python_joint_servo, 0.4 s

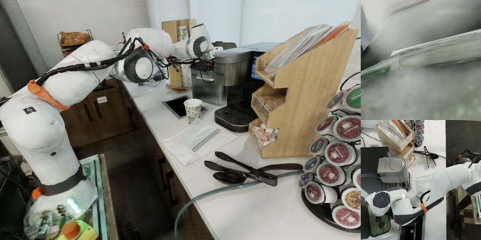R joints 23 63 -1 -39 -8 121 20, 825 311 407, 35 0 -94, -8 100 -3, 7. Camera 199 -551 762, 34 80 -49, 90 -43 -10
arm.servo_j([0.403, 1.108, -0.026, -0.672, -0.142, 2.116, 0.351])
arm.gripper.move(0.007)

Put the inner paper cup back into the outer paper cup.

arm.servo_j([0.421, 1.124, -0.031, -0.639, -0.149, 2.095, 0.371])
arm.gripper.move(0.008)
